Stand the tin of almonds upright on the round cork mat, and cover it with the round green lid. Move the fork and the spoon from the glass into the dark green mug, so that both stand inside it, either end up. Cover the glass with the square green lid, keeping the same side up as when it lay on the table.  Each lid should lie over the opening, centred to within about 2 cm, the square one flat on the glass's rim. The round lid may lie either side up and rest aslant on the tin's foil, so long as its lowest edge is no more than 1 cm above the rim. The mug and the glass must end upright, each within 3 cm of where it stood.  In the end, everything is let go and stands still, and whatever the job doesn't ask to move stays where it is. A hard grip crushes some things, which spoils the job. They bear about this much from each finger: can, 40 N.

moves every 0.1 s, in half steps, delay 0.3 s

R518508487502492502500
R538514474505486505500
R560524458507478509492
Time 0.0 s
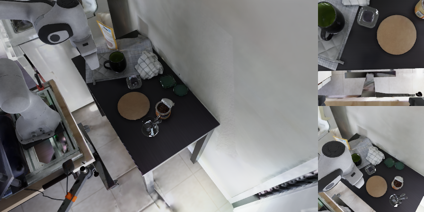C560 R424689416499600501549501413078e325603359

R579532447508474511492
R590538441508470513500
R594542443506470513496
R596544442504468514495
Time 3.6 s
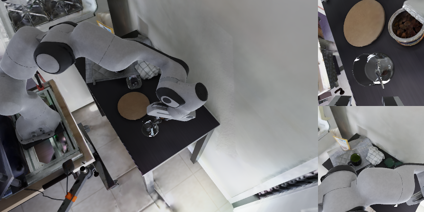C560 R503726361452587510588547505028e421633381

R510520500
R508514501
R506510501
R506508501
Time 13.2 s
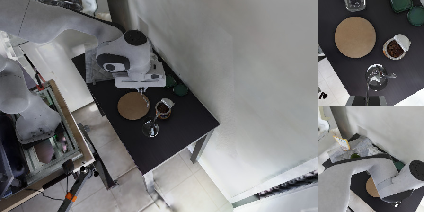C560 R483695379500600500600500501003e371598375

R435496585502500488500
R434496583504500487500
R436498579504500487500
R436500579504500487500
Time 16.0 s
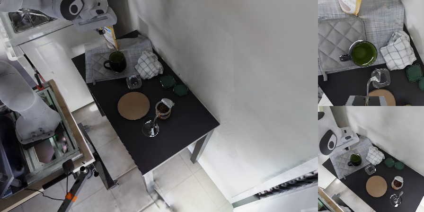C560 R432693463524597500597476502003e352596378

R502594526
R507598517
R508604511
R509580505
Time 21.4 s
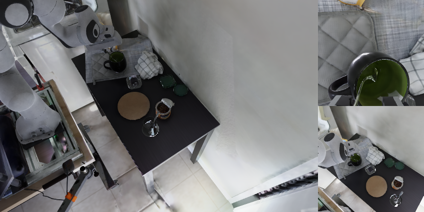C560 R432735473525597501597475501028e379605403

hold
hold
R494476499
R488452500
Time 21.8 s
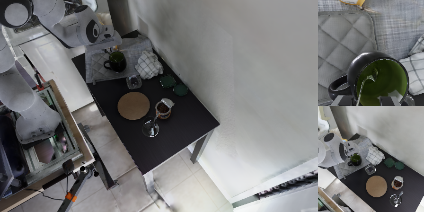C560 R432735472526597501597474502024e379605402

R484418490500504500500
R481390481
R494408462498518502500
R510438448496532501500
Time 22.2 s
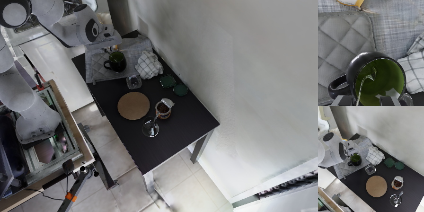C560 R432732472527596501596473500024e377604401

R528474433496542501500
R541498429496550503500
R549510427497552505500
R555510428497554505500
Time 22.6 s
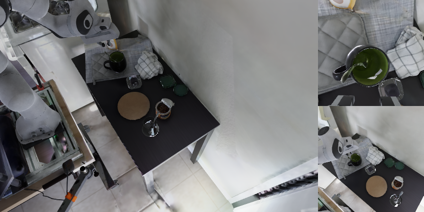C560 R432718468528596496595471491024e368599393

R556508430498554502500
R556504434498554502500
R557502436498554500500
R559500438498554500500
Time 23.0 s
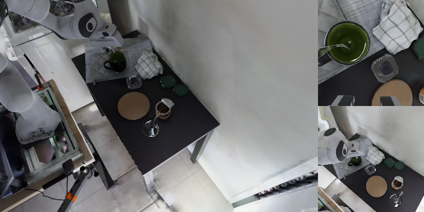C560 R439719455526596487590471467024e367599390

R561500440498554500500
R561502440498554500500
R564506441496554503500
R564510443496554503500
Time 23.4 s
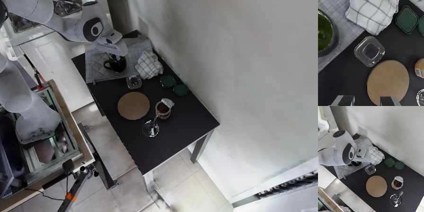C560 R447718443523595478577469444024e369599389

R566514445499554504500
R567518447499554504500
R568520447499554504500
R568522447499556504500
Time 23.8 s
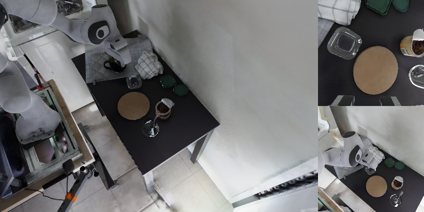C560 R455716431518594470558465426024e371599387

R568522447499556504500
R571522448499556504500
R571522448499556504500
R571522448499556504500
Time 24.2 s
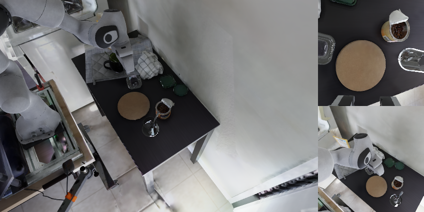C560 R463716419511593465535463414024e375600387

R571522448499554504500
R572522446501554504500
R572522446501556504500
R574522446501556504500
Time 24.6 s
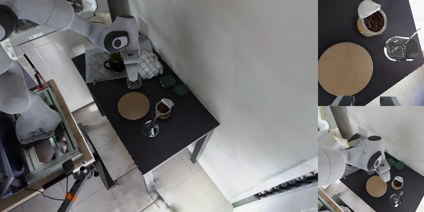C560 R471716408501592461510461408024e380602388

R574522446499556504500
R575524448499554504500
R575526450500554502500
R575526450500554502500
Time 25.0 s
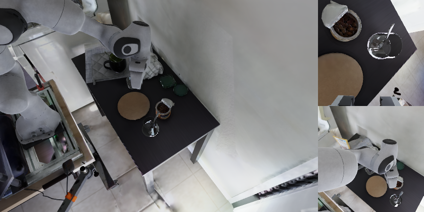C560 R479716397491592461484460410024e387604388

R566526459500556502500
R560526468500556502500
R555530477500552502500
R556534481500548502500
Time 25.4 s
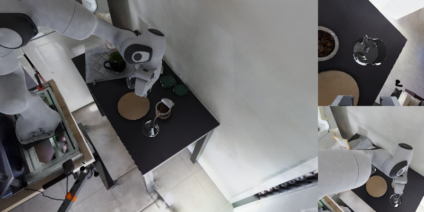C560 R487716386482591462459458419024e394608388

R553546488503534504500
R547554492503520504500
R542560499505508505500
R535558505505504505500
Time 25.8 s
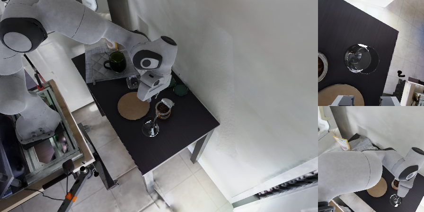C560 R492716380474590466441457432024e400612388

R533552507507502503500
R532544509507502503500
R532540507506502501500
R530540507508500501500
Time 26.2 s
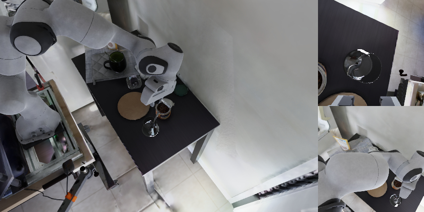C560 R496722376471590467436456437024e406616388

R530540507508500501500
R528540508508500501500
R526536510508500501500
R524532512508500501500
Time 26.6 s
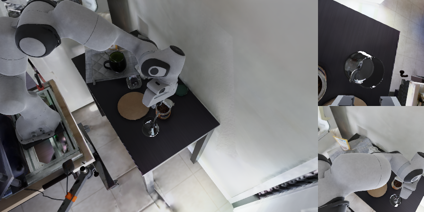C560 R497724375470589467436455438024e408618388

R525528514508498501500
R523526515508498501500
R523526515508498501500
R521526515508498501500
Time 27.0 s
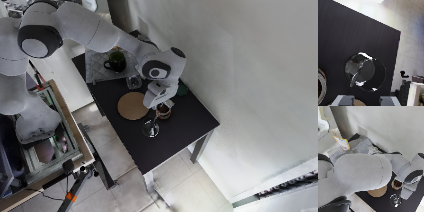C560 R498725375470589467436455438024e409619388

R518526511506498501500
R513520506
R509510503
R504500499
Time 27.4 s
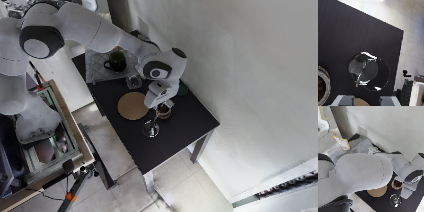C560 R499727376470590469435457437024e410621389

R500494498
R498492498
R494492499
R494494501
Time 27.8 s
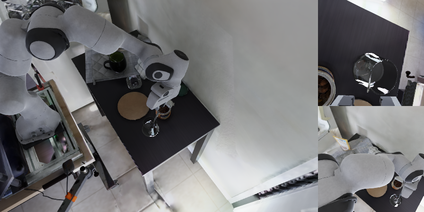C560 R501730377470590469436457436024e413623389

R492494501
R492494501
R492494501
R492494501
R492496501
R492496501
R492498501
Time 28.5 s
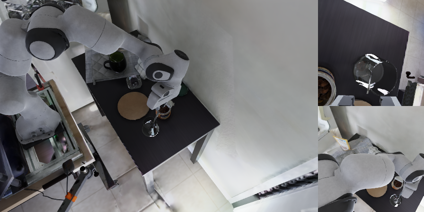C560 R502729376470590469436457436024e413623389

R494500501
R496500501
hold
hold
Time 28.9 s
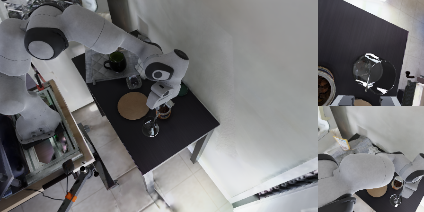C560 R501729376470590470436457436024e412623389

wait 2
R500510498
R499518492
R496534485500502500500
R495548479
R494560475
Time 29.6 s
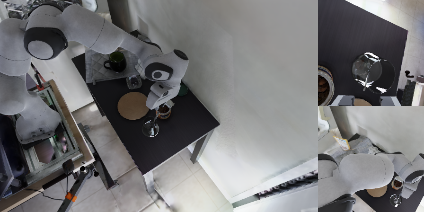C560 R501729376470590470436457436024e412622389

R496570472
R501558480
R508542485
R513526492
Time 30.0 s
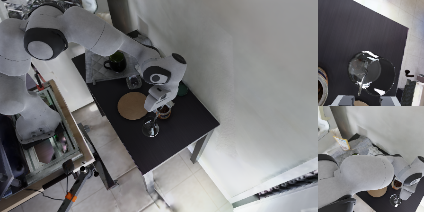C560 R498733374469590470436457437024e412622389

R515516494
R515514494
R515514494
R513514494
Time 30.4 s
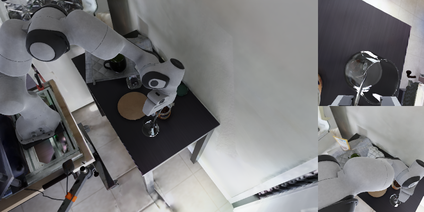C560 R496737373468590470436456437024e413624388

R511514494
R510510496498502500495
R508504499498502500495
R508500501498502500493
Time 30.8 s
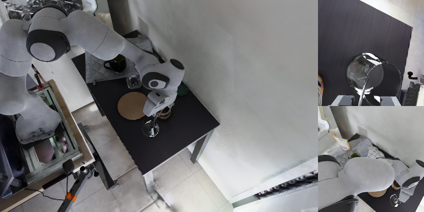C560 R497738373470590470436457436024e414624388

R504496501500502500495
R500496502500502500493
R496496501500502500495
R494498501498500502495
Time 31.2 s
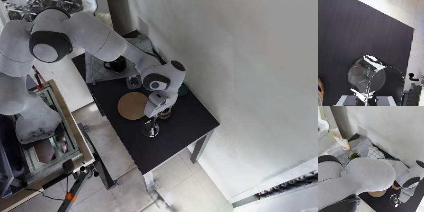C560 R499740372470590470435457437012e415625389

R494498501
R494500503
R496500503
R492490499503500495506
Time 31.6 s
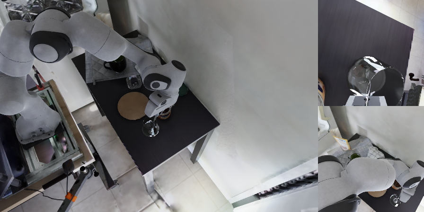C560 R499739372470590470435457437003e415625389

R489482498509500491500
R481462493518500483500
R473442486525500476500
R462420480530498471500
R454404475531496469500
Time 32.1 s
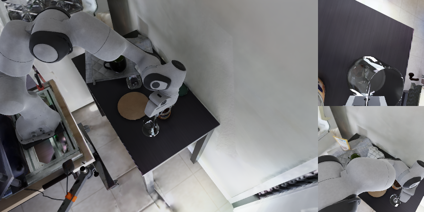C560 R499739372470591471434458437003e414624388

R448392476530496471500
R446388480527496476500
R449388486523494478500
R454392489521494478500
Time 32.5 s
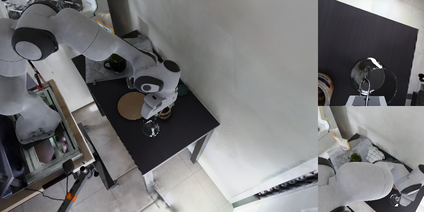C560 R498731369481597481429474435003e407617384

R454390517517482481500
R450388544516472485500
R444382570516462485500
R438376585516456487500
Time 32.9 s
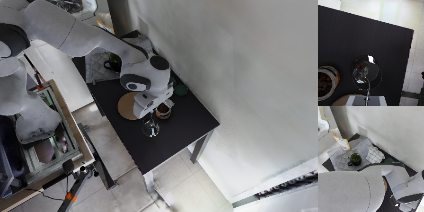C560 R493715366491599491427487433003e394607379

R445406563513466490500
R455442537509478494500
R468476513506486497500
R478498501504490499500
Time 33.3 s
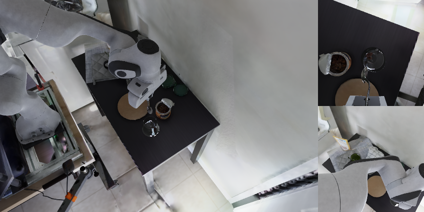C560 R489699375498600497438496422003e381601377

R484504501502492500500
R486502500502494498500
R490498500
R494494499
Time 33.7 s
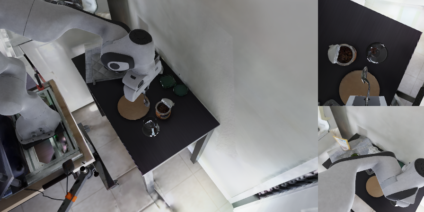C560 R486694378499600499442499418003e375599377

R496492499
R496492499
R498494498
hold
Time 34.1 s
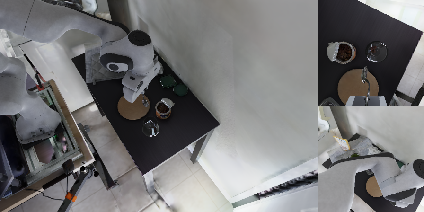C560 R485695378499600499444499417003e374599376

hold
R502504500
R502504500
R504502499
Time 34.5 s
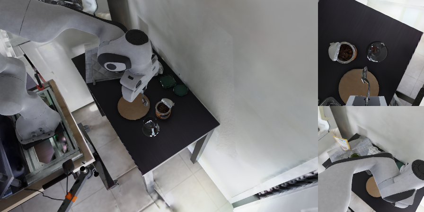C560 R484694378501600500444500417003e372598376

R504502499
R504502499
R504502499
R504502499
R504502499
R504502499
R504502499
R504502499
R504502501
R492502524502496500500
R479502548504492499500
R465500572506486499500
R452500591508482499500
R440496597510482496500
R445490574508486497500
R442486570507486495500
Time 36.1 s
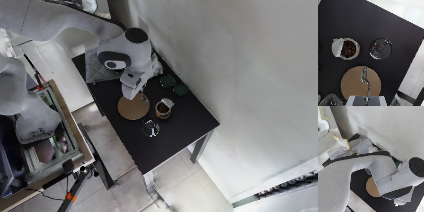C560 R483694382500600501446501416002e372598376

R440486570507486495500
R436486581509484494500
R444488566508486497500
R442490570508486497500
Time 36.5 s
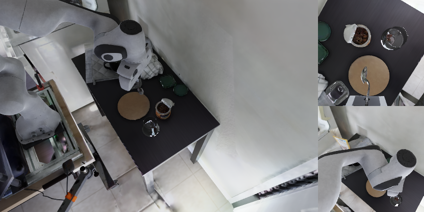C560 R478695395501600504454504411002e369598377

R440490570510484496500
R438490581510484496500
R446490565508486497500
R444490568507486495500
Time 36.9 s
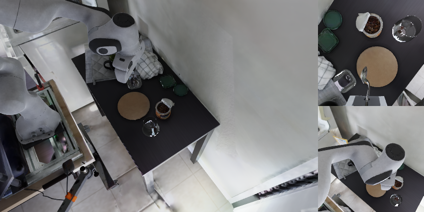C560 R472695406501600507460507409002e364597377

R442490570507486495500
R437490577509484494500
R443490562508486497500
R443490564508486497500
